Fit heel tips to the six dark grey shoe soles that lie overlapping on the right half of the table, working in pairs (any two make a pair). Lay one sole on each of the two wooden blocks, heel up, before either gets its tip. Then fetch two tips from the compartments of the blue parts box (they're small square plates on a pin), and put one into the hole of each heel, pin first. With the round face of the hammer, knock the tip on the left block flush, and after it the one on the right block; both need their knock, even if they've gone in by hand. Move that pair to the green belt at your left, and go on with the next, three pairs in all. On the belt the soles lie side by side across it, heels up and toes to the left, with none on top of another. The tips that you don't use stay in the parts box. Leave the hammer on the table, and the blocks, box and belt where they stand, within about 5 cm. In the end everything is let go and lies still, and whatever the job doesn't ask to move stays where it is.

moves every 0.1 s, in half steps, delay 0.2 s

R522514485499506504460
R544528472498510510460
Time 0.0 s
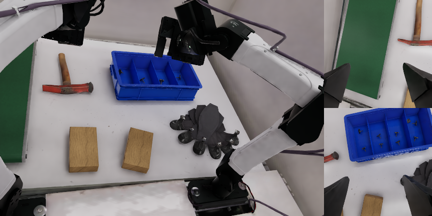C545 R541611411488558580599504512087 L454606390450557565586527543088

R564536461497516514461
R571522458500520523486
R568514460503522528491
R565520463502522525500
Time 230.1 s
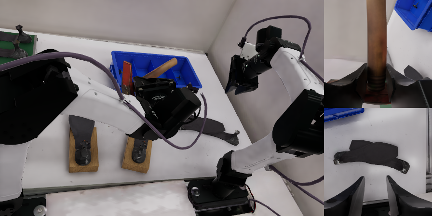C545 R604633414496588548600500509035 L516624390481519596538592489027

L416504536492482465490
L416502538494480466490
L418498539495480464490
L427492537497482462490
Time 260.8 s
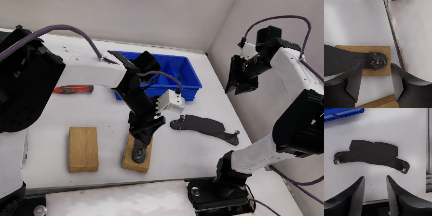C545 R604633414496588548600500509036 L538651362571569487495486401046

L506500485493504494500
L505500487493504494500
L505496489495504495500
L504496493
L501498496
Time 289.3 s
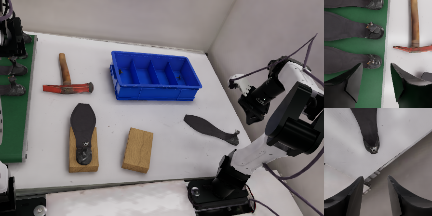C545 R626648399489597521540484590040 L430637400487567573594485531046

R491540518512486511500
R493532521512490511500
R489526520512490511500
R489524520510492511500
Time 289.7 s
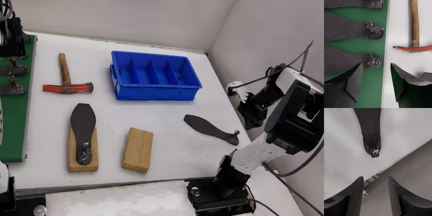C545 R627655399488597521536485592040 L430637400487567573594485531046

R488522515510492511500
R486524515510492511500
R486524513510492511500
R484518513510492511500
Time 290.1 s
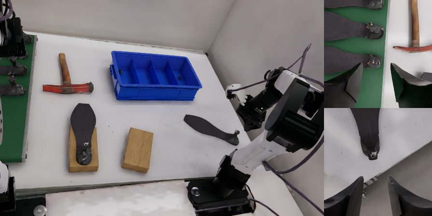C545 R628658399488597521535484592040 L430637400487567573594485531046

R484512514510494511500
R482506514510494511500
R481506512509494513500
R479506509507494512500
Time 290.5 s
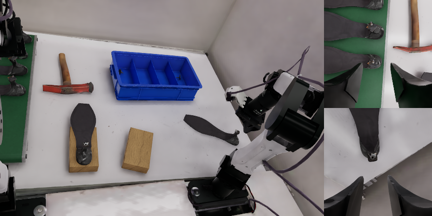C545 R629659400488597522535483592040 L430637400487567573594485531046

R479506509507494512500
R482506508506494510500
R485502509506496508500
R490500506505496505500
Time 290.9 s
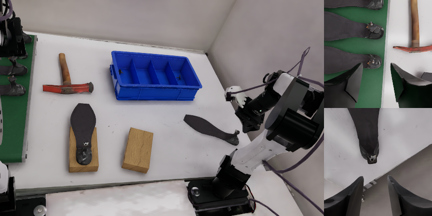C545 R628660400485596523534483592040 L430637400487567573594485531046

R495498503
hold
hold
hold
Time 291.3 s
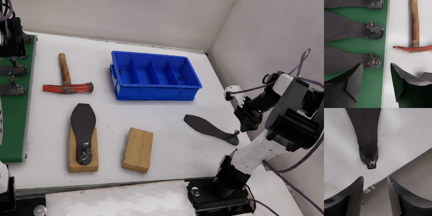C545 R626660401482595525533482593040 L430637400487567573594485531046

hold
R502518499491500502500
R500532498486498505500
R500542498484496506500
R502536500486496505500
R501528502489498503500
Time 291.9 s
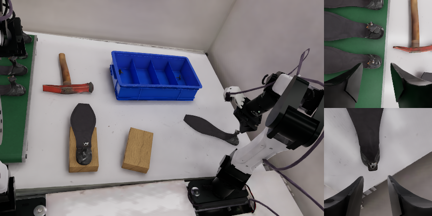C545 R626664401479596519532488594040 L430637400487567573594485531046

R501524502491500504500
R502524500489500503500
R502522500489500503500
R501518502491500504500
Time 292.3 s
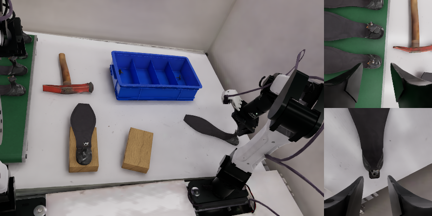C545 R626668401477596515532493594040 L430637400487567573594485531046

R503516503491500504500
R505514505493500502500
R504506507
R506500510
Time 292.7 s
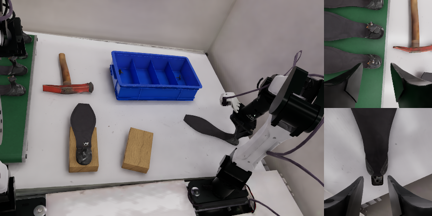C545 R626671400474596510532499595040 L430637400487567573594485531046

R506496510
R506494510
R506494510
R506494510
R504494509
R503496505
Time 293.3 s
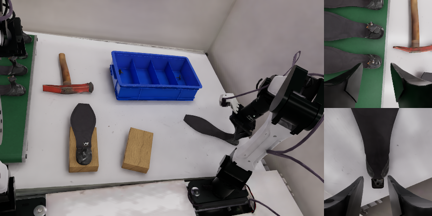C545 R626672400474596510532499595040 L430637400487567573594485531046

hold
hold
hold
R500500498498500501460
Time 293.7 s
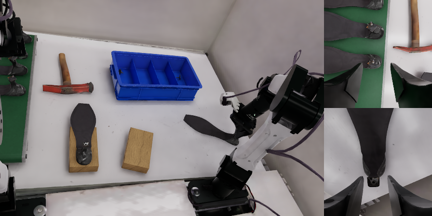C545 R626671401475596510532498595040 L430637400487567573594485531046

R500500498498500501460
R499500498498500500475
R499500496498500500486
R499500496498500500486
